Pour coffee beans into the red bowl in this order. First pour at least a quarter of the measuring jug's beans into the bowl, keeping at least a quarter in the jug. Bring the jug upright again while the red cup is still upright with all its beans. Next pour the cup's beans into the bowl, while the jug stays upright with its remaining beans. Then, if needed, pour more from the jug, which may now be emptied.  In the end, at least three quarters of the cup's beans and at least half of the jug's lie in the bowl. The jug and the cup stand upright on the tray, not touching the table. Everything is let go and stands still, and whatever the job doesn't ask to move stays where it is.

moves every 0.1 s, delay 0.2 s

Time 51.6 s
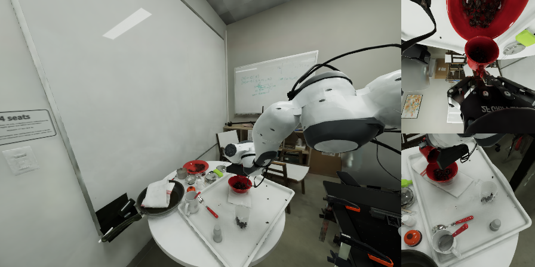C515 R571618460541562567415501552013e582512330

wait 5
R500499499502500499490
R499498496505500497490
R497497493508500495490
R496496490511500493490
R494495489515500492490
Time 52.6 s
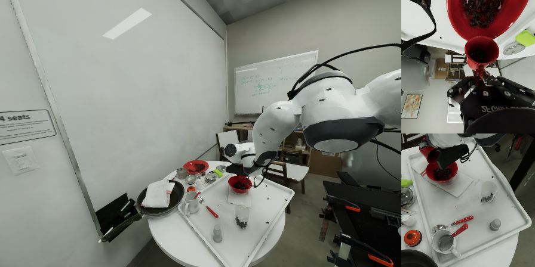C515 R571618460542561567415501552013e582512329

R494494490517500491490
R493493492518499490490
R492493494519498490490
R491492496519498490490
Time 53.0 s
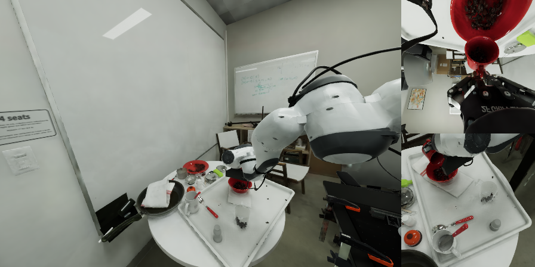C515 R570618455546553571415502553013e580516323

R490491497520498490490
R489491497520498490490
R488491498519497491490
R488491498518497492490e501533486
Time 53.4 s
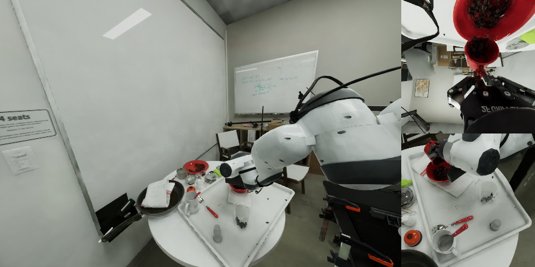C515 R568618450551539577416503554013e579525315

R489491501515497493490e501524492
R491491502512498495490
R493493503508498498490
R495495503506499499490
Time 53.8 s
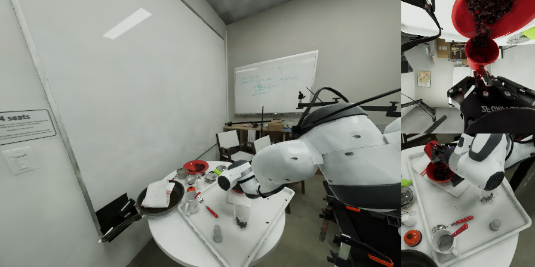C515 R566618448552525581415503553013e578532311

R496496503505499499490
R496496503504499499490
R496497503504499499490
R497497503504498499490
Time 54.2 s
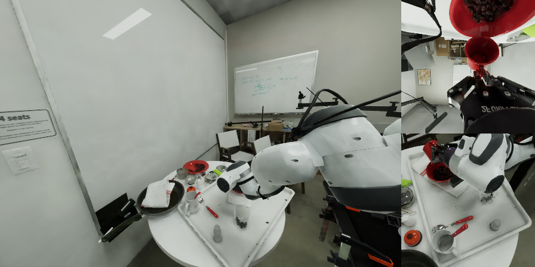C515 R566617448553522582416502553013e579533311

R498497503503499499490
R499497502
R499497500
R499498499
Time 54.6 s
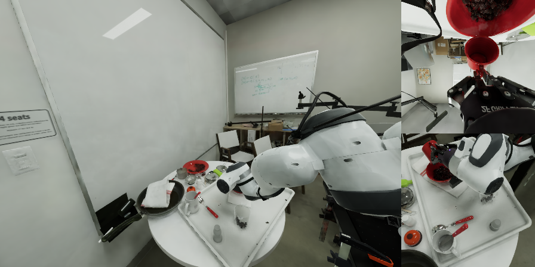C515 R565617449552520583415501553013e579535311

R500498498
R500499499
R501500499
R502501499
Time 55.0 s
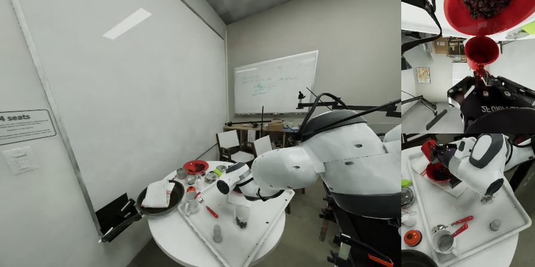C515 R565616449552519584415501552013e579536310

R502501499
R502501499
R502501499
R502501499
R503501502497500502490
R505501504494500504490
R509501511486500508490
R512502518479500513490
R517502525470501517490
R519502528464501520490e515412570
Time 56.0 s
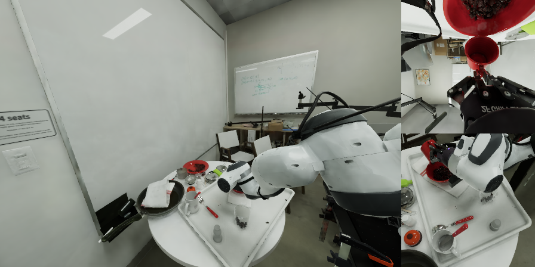C515 R566617452550525583414500552013e579531314

R519504526460501523490
R515504523459500525490
R508501518459499526490
R502497514460499527490
